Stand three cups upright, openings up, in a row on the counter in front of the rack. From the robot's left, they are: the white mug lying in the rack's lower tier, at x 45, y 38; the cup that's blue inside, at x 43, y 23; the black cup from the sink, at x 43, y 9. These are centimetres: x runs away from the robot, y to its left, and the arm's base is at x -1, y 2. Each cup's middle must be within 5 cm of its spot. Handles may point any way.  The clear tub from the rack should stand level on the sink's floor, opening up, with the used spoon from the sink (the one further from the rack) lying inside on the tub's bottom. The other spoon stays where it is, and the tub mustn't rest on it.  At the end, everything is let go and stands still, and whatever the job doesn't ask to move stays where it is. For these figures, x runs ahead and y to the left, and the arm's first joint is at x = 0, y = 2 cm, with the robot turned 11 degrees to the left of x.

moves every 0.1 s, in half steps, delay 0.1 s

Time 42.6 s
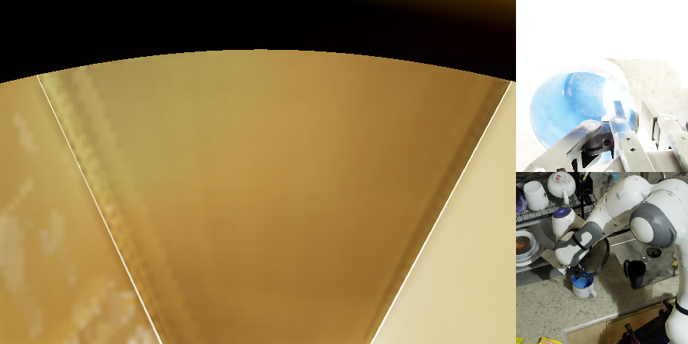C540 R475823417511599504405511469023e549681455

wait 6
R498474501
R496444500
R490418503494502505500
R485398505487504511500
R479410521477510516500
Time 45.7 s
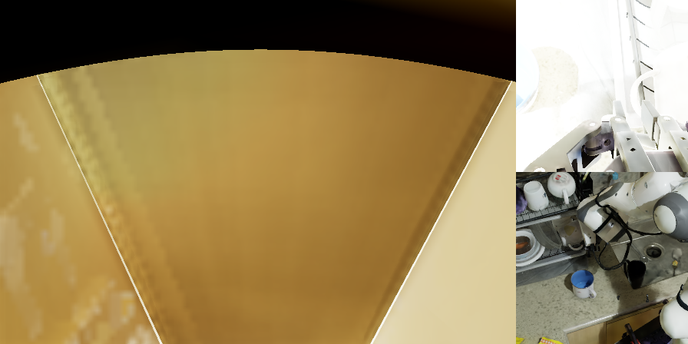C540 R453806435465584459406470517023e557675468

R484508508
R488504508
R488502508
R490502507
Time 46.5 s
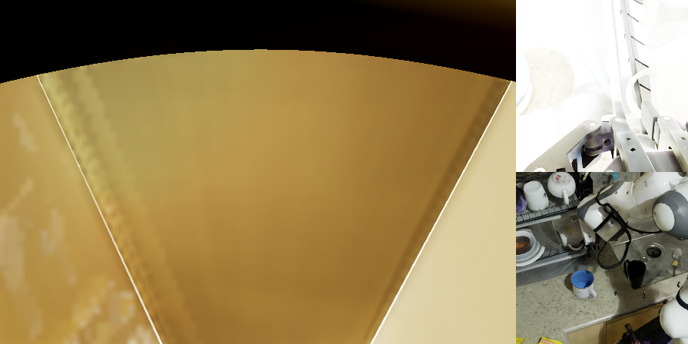C540 R451807435465584459406470519023e555676469

hold
hold
hold
hold
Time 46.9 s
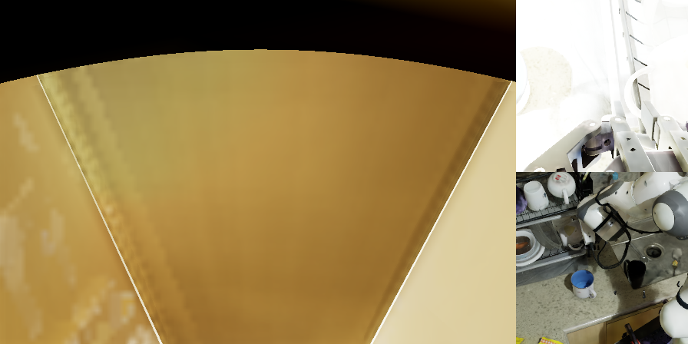C540 R451807436464584459407470520023e554676469

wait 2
R491514491
R483524484
R478532477
R480528481
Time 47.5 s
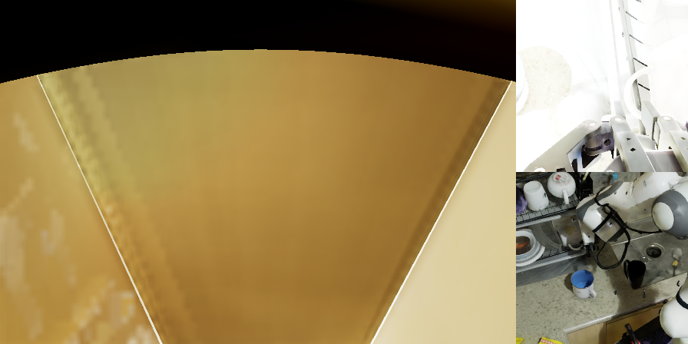C540 R450808435464584459407470520023e553677469

R482528482
R483526484
R484522486
R487522486502496499500
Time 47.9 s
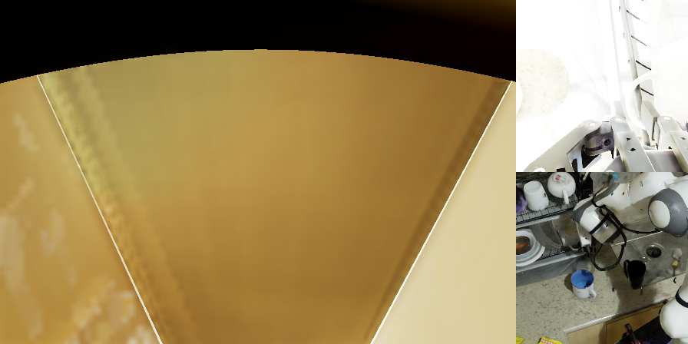C540 R448812433465584459407471520023e549680470

R487520486
R489522487
R488522490
R490518494
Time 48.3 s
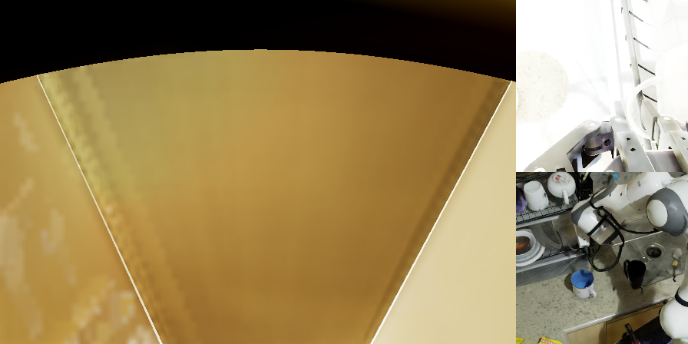C540 R447815431466584459406471519023e547681470

R491512495
R495508498
R495504498
R497502499
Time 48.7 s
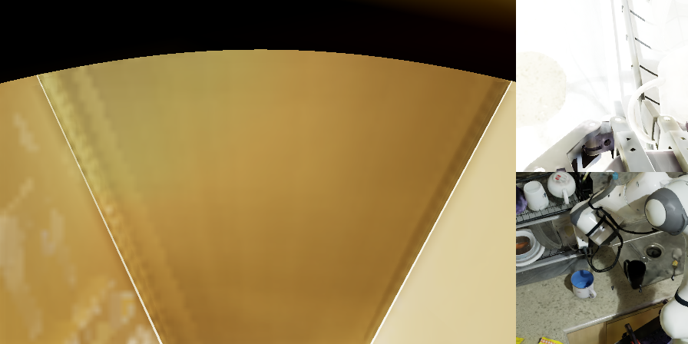C540 R446816430466585459406471519023e545683470

hold
hold
hold
hold
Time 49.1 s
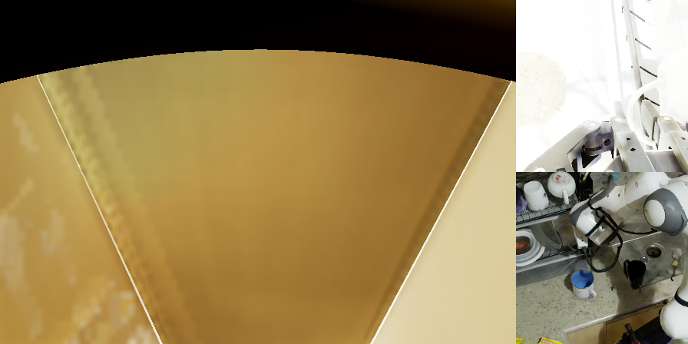C540 R446816430466585459406471519023e545683470

hold
hold
hold
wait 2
R500500500498500501476
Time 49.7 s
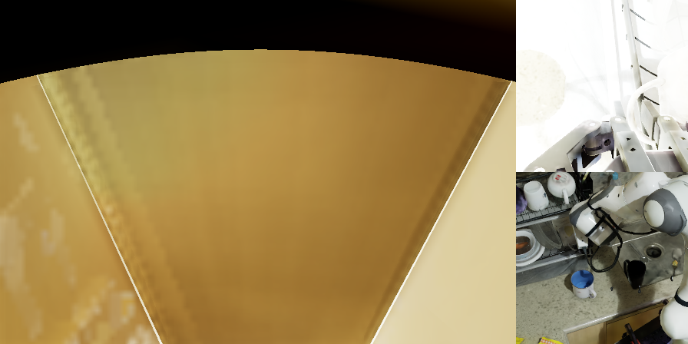C540 R446817430466585460406471518023e545683469

R500500500498500501476
R500500500498500501480
R502502499499502498486
R502502499499502498486
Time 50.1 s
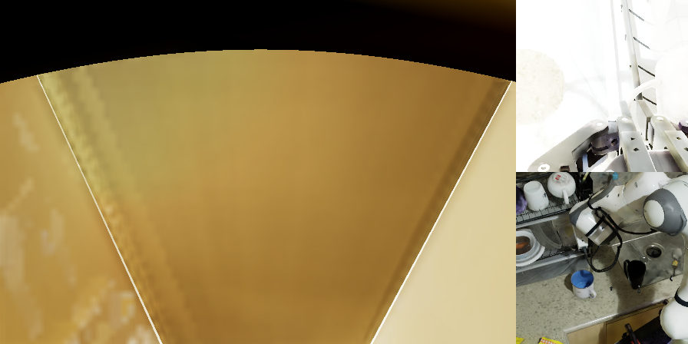C540 R445816430465585460406470518013e545683469

R502502499499502498486
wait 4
R519482497
R534460497
R556448492
R577438489
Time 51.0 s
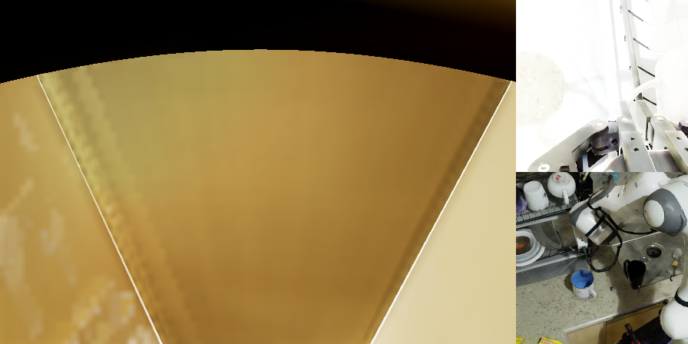C540 R446816430465585460406471519013e546682469

R596434487
R604434485
R607438483
R615448484502494504490
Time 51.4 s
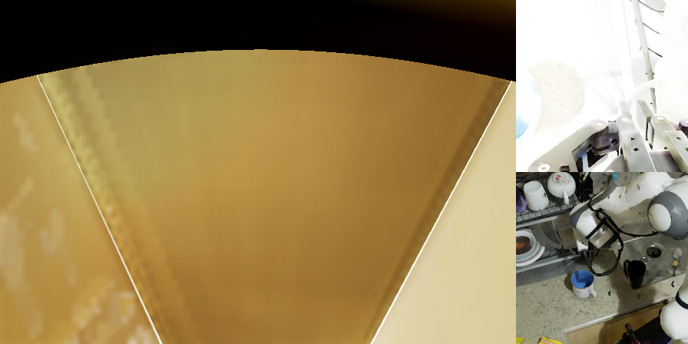C540 R455811428465585460406472522013e553677467

R608456485516490506490
R599462485530488507490
R582468480541482511490
R570474470546478511490
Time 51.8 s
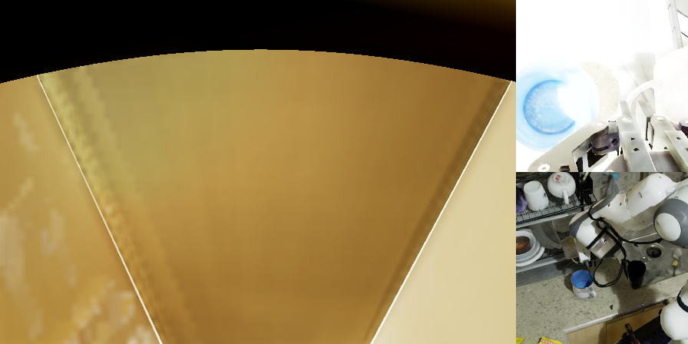C540 R469810424468588464405472517013e561673463

R555476462541476511490
R542478464534476510490
R531476467530476507490
R523474464528474507490
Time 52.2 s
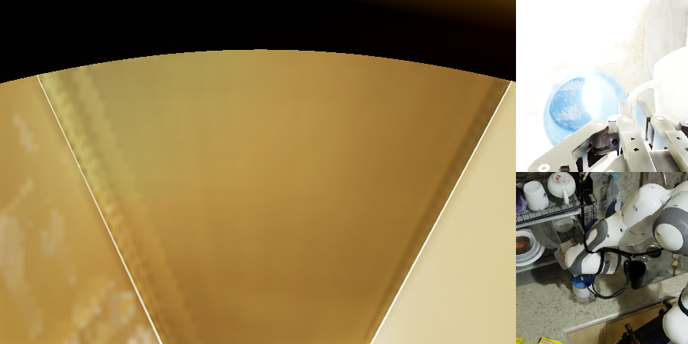C540 R477812418470593477405469499013e565671458

R518468460528476507490
R515466468522480505490
R515464462526480503490
R513464458535480503490
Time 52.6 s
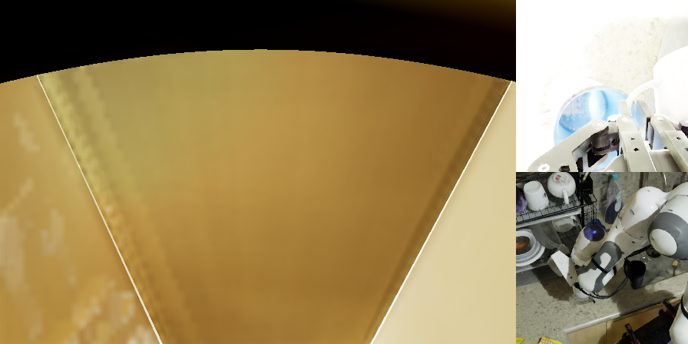C540 R480813412471595486406469484013e567671455

R513466454543480506490
R511470454549482509490
R510474457553486512490
R507480465554488514490
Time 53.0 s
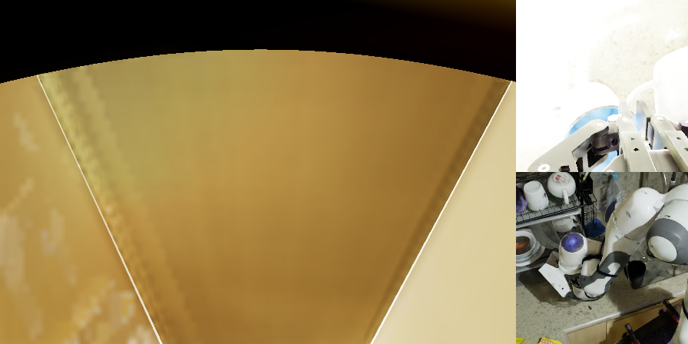C540 R484812406472596504409475468013e569671451

R503488470554490516490
R503494474555490517490
R502500477556492519490
R505504478555492522490
